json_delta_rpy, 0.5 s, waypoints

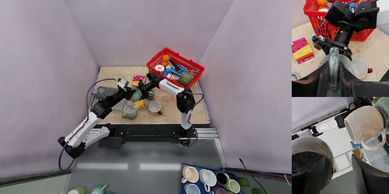R 240 78 230, -40 86 -31, -12 -38 -92, 52. L 234 101 348, 73 -66 -15, -65 -75 10, 17. Camera -164 18 969, 48 0 -88, -1 -100 0

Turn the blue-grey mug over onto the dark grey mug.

{"right": {"position": {"x": -4.7, "y": -1.7, "z": 11.5}, "rotation": {"roll": 1.0, "pitch": -0.6, "yaw": -0.4}, "grip": 0.11}, "left": {"rotation": {"roll": -0.3, "pitch": 0.4, "yaw": 0.0}, "grip": 0.00}}
